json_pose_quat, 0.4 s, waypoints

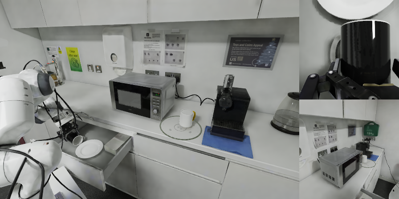R 314 510 -153, 19 -35 -91, -98 -10 -17, 87. Camera 38 -539 580, 67 61 -42, 67 -74 -1
{"arm": {"position": [0.314, 0.510, -0.153], "rotation": [0.065, 0.714, -0.669, 0.196], "gripper": 0.087}}

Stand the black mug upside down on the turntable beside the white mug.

{"arm": {"position": [0.318, 0.502, -0.164], "rotation": [0.063, 0.714, -0.668, 0.199], "gripper": 0.088}}
